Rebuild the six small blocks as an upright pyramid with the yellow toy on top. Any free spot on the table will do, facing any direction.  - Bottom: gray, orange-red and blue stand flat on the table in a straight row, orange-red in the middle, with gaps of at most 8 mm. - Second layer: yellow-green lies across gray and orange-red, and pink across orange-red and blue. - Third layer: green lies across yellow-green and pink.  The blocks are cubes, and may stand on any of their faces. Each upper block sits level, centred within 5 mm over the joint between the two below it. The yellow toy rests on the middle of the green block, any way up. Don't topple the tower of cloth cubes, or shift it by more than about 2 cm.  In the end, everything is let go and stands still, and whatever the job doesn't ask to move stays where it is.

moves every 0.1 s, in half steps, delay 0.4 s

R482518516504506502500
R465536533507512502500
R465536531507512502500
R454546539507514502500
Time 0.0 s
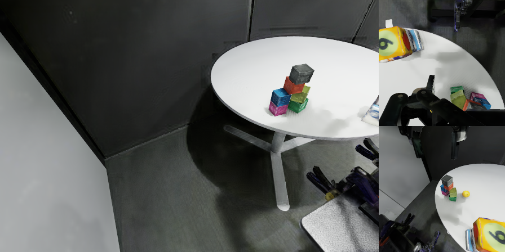C545 R627557382510598483410501457088e639455280

R446552545508516504500
R448546544508514504500
R444550549508516504500
R442552556508518504500
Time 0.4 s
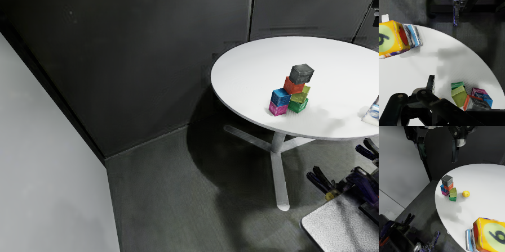C545 R623561385508599486408502460088e637455283

R446544552508516504500
R444546556508516504500
R441550561508518504500
R446542558508516504500
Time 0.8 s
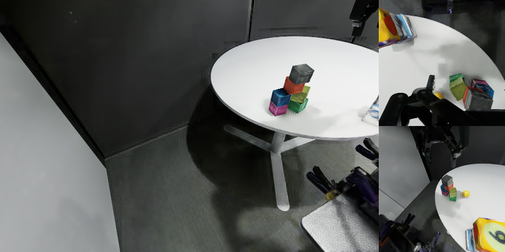C545 R616569391506599489406502467088e635456289

R446546558508516504500
R447544556508516504500
R449540552505516504500
R458530544505514504500
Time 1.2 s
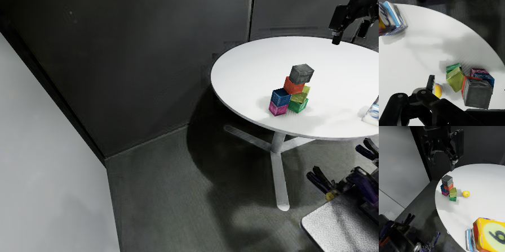C545 R609576397504600493404502473088e631458296

R463526540505512504500
R467520537505510504500
R469516533505510504500
R473514530504510502500
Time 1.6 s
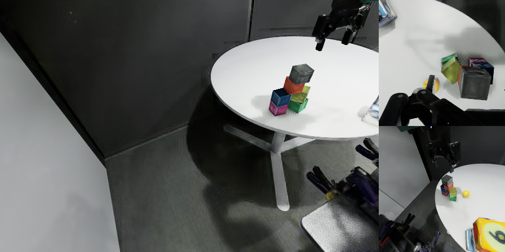C545 R603582403502600496402501479088e628460302

R475512526504508502500
R476512525502508503500
R476512525502508503500
R476512525502508503500
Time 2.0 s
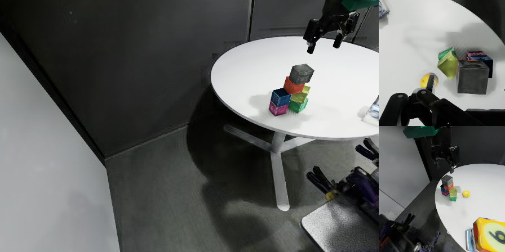C545 R600585406502600498402501482088e626461306

R479510523504506502500
R483506517502506503500
R485502513
R487500512
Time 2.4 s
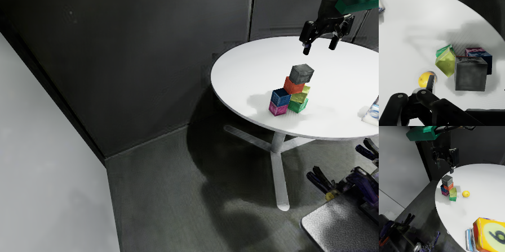C545 R599587408501600499401501484088e625462308

R488498511
R488498511
R490500510
R493502508
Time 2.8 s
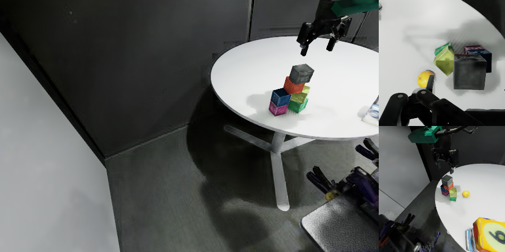C545 R598588408501600499401501485088e625463309

R496502505
hold
hold
hold
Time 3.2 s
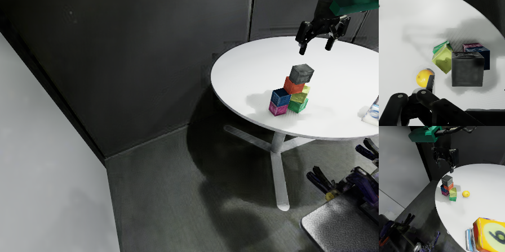C545 R597588410500600500401500487088e625463309

hold
hold
R495516504
R488534511
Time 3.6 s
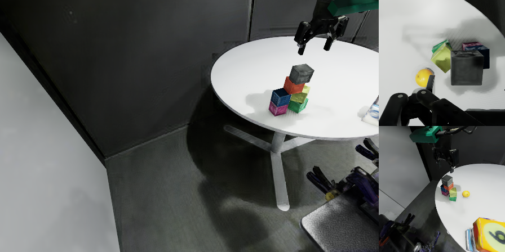C545 R596588410500600500401500487088e624464311

R483550517500498500500
R481562521
R486570518
R492570513
R497552510
R500544507
R499536506
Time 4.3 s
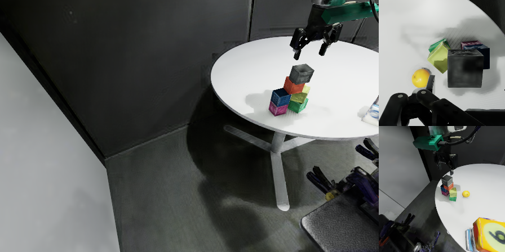C545 R594595412499600500401499487088e622466315

R498532504
R500528503
R500522503
R500520503
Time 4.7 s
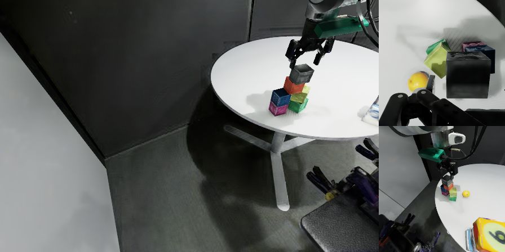C545 R594604413500600500401500487088e620469320

R500518503
R501518502
R501520502
R501518502
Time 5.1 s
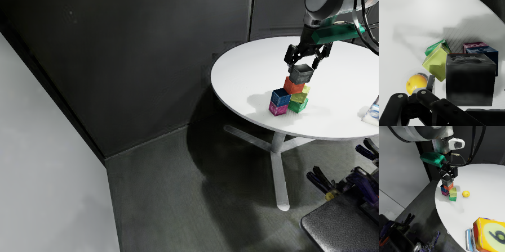C545 R593607413500600500401500487088e619471322

R501512502
R501506502
hold
hold
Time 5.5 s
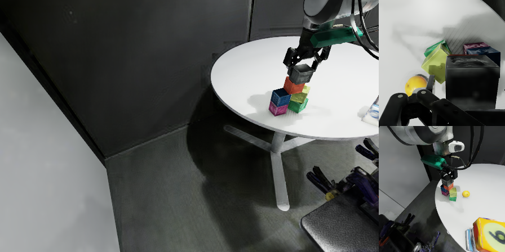C545 R593610413500600500401500487088e619472323

R501500502500496500460
R503502500500496500460
R503502500500496500460
R503502500500498500460
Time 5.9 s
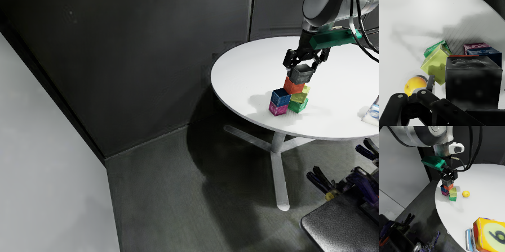C545 R593611413500600500401500487088e618472323

R503500500500498500460
R500500500500500500460
R499500498500500500460
R500502497500500500460
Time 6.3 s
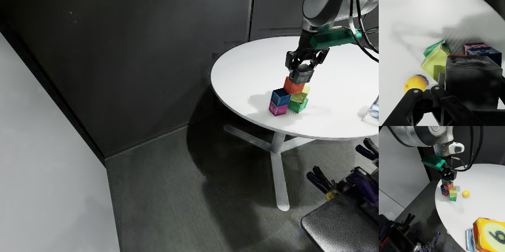C545 R593611413500600500401500486055e618473323

R500502497500500500460
hold
hold
hold
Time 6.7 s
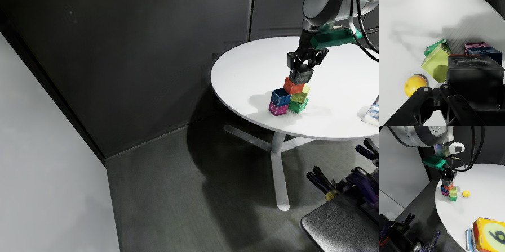C545 R594611413500600500401500486048e618472323

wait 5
R498472501500516500490
R495442504500534500490
R471438521500546500490
R449438535499550498490
R443450537496542498490
R435474543495542496490
R434496552495544496490
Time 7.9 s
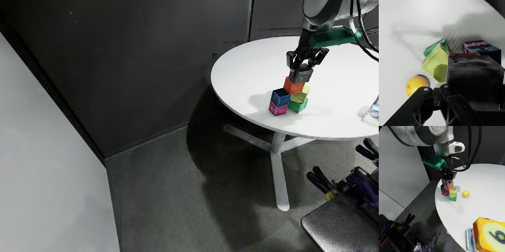C545 R593608415499600501400499496048e618472323

R439512555495542496490
R436524562495542496490
R433528564494544495490
R438524564494542495490
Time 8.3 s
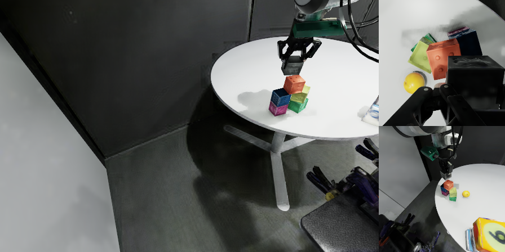C545 R583603420498600502401498516048e615474324

R436530562495544494490
R438538561495544494490
R444540556495542494490
R449554552496542495490
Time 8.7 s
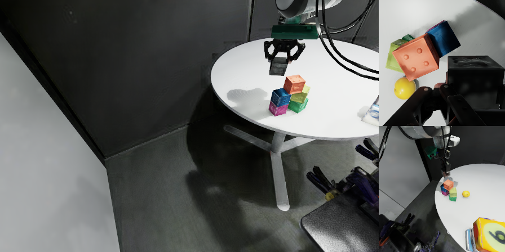C545 R573608427497600501406497535048e609481330

R454562549496544495490
R459562543496542495490
R467570537495542494490
R471576531495542494490
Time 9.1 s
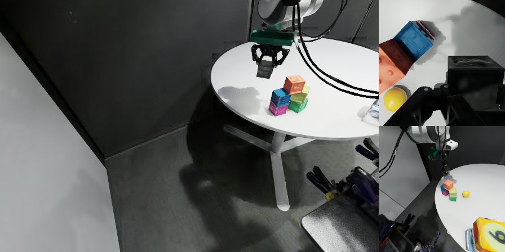C545 R564615434497600501415497552048e603491335

R477572527497540492490
R482574523498540494490
R484570519498538494490
R487560520499536496490
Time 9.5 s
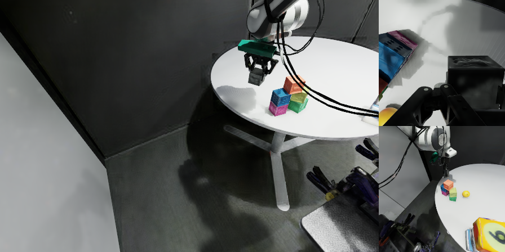C545 R560627438497600501427497568048e599503340

R489548518501530494490
R490536520502520496490
R490526520504512495490
R490518517504508495490
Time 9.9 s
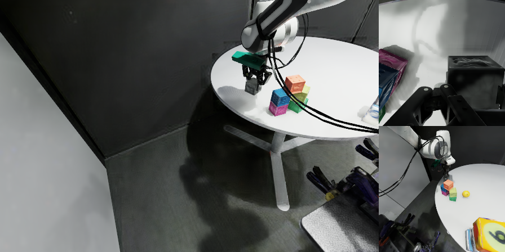C545 R558640439498600499440500580048e596513343

R492514516504506495490
R492510516502506496490
R492508516502504496490
R492506516502504496490
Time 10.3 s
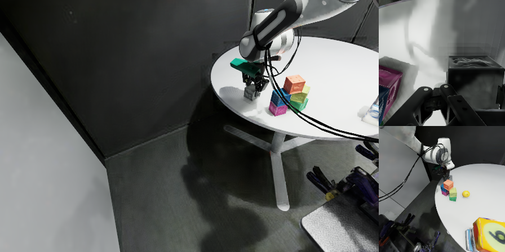C545 R558647439498600498446500584048e595519345

R492506513502504496490
R494504512502504496490
R494500512503504498490
R495496514503504498490
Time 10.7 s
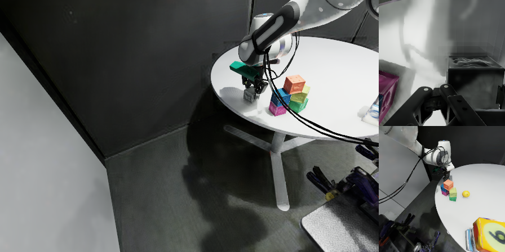C545 R558649439499600499446501584048e595521345

R495496514503504498490
R495496514503504498490
R495496514503504498490
R495496514503504498490
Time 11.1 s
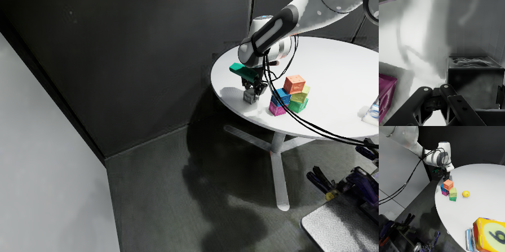C545 R558651440498600499447500585048e595523345

R495496514503504498490
R495496514503504498490
R496496511
R495496506
R495496504
R497496500
R500498497
R504498495
R504498495
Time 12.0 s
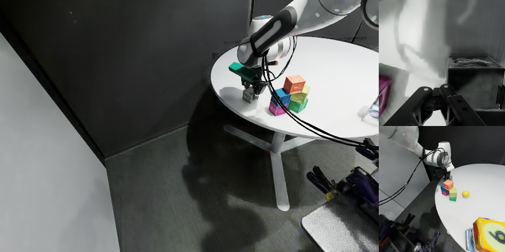C545 R557651441499600500448499585048e594524345

R504498495
R502498493
R502498493
R502498496
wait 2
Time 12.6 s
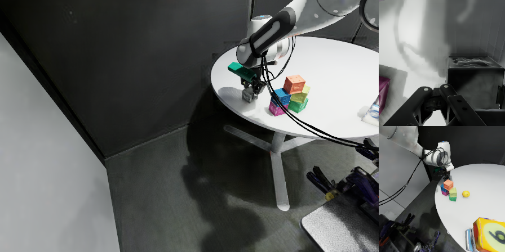C545 R557651442500600501448499585048e594524345

hold
hold
hold
hold
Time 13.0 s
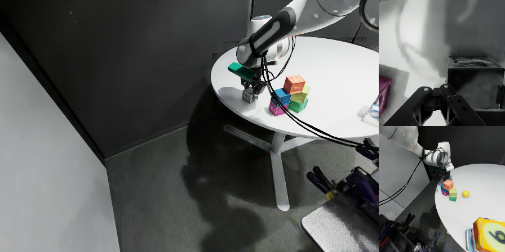C545 R557651441500600500448500586048e594524345

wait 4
R499498498500500500527
R499498498500500500527
R499498498500500500527
R499500498500500500520
R500500497499500498510
hold
hold
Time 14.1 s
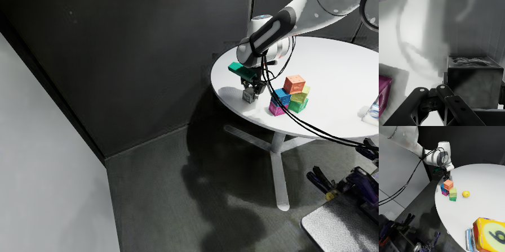C545 R557650441500600500448500586060e594524345

hold
hold
hold
hold
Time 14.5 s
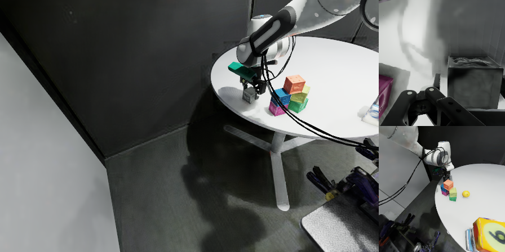C545 R557650441500600499448501586075e594524345

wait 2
R500472500502504499514
R501442502502508499513
R508396497502520499511
R514362489500530500500
R531344472497540500500
R544340455497544500500
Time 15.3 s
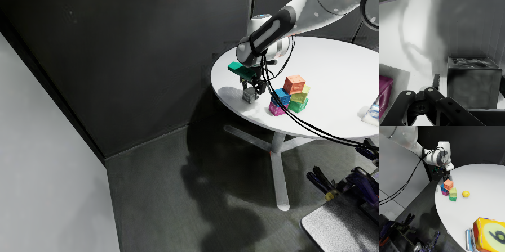C545 R557649441500600500449500586082e594523345

R567358433496546501500
R586380414497546502500
R595422403497536502500
R597456399497524502500
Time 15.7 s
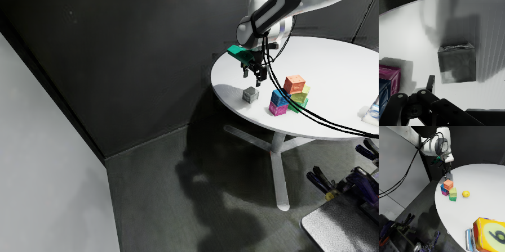C545 R558628444501600501464499593088e595510341

R591480405500516503500
R566494428502510503500
R561498435505506504500
R557498443505502504500
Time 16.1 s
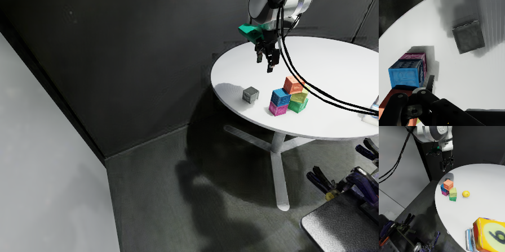C545 R570612435502600499481502598088e598493333

R557496446506500505500
R553494451506498505500
R545492460506496505500
R535498467506496505500
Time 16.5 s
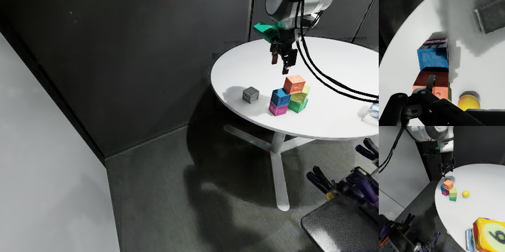C545 R580612426502600497487503599088e602484328

R527504475508496504500
R521508482508496504500
R519510486507496502500
R516510488507496502500
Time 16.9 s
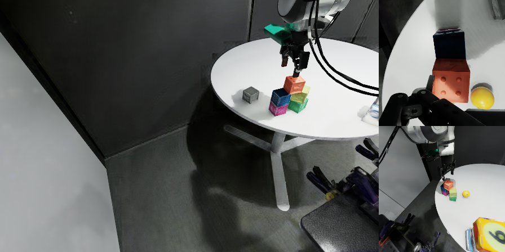C545 R587612420502600497488503599088e604480326

R516508491506496505500
R516508491506494505500
R514504495506496505500
R510500497508496504500
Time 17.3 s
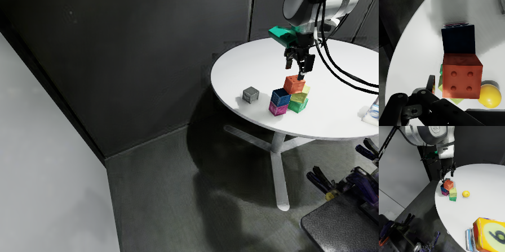C545 R590614418502600497488503599088e605479325

R506496501508496504500
R503494500506496505500
R503494500506496505500
R503494500506496505500
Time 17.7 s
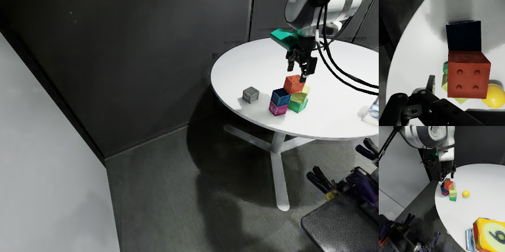C545 R592615417502600497487503599088e605479325

R504496499505496504500
R503496498
hold
hold
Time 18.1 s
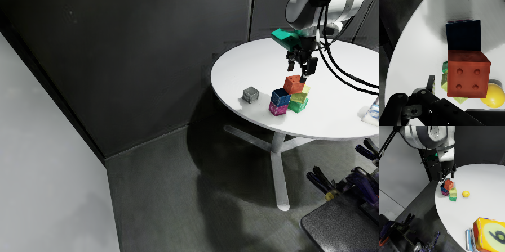C545 R592615417501600498486502599088e606478324

hold
R497502502
R497504502
R497504502
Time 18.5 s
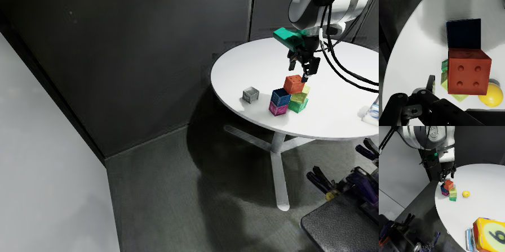C545 R592614416500600500485500599088e606477323

R497504502
R497502502
R500502503
R500502503
R501502504
R500502503
R500502503
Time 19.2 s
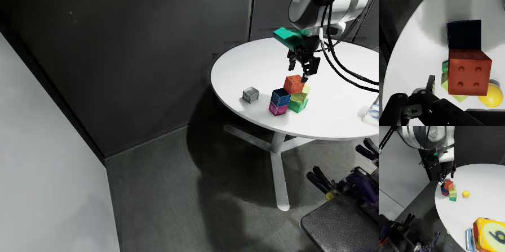C545 R592614416500600500485500599088e606477324

R500502503
R500502503
R500502503
R500502503
R500502503
R501518504500502500500
R501530504
R502538503500504500500
R504540505
R502534506
R500524507
R499518508
R498516507
R499518506
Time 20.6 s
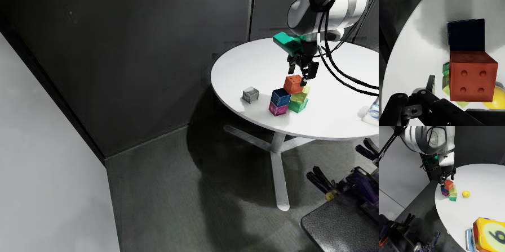C545 R593620416500600500487500599088e606479325

R499520506
R499516506
R499512506
R499506506
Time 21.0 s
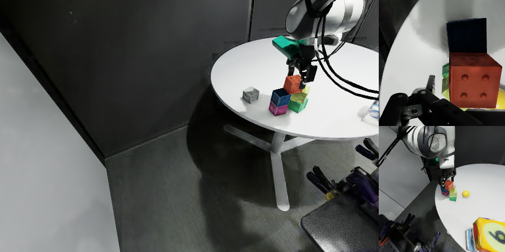C545 R593622416500600500488500599088e605481327

R499502506
R499502506500500500460
R500502503500500500460
R500502503500500500460
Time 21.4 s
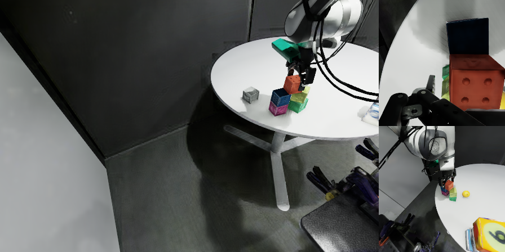C545 R593624416500600500488500599088e604482328

R501502502500500500460
R501502502500500500460
R501500502500500500460
R502500499500500500460
